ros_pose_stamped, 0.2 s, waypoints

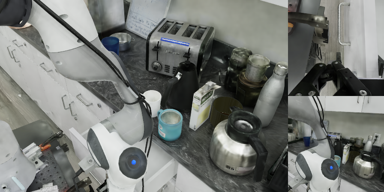R 274 -186 133, 2 48 -88, 98 16 11, 55. Camera 88 -651 925, 43 63 -65, 83 -56 0
pose: {position: {x: 0.2739, y: -0.1865, z: 0.1329}, orientation: {x: -0.617, y: -0.747, z: -0.198, w: 0.147}}
gripper: {position: 0.0551}

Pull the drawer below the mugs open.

pose: {position: {x: 0.2727, y: -0.1860, z: 0.1290}, orientation: {x: -0.618, y: -0.746, z: -0.197, w: 0.151}}
gripper: {position: 0.0550}
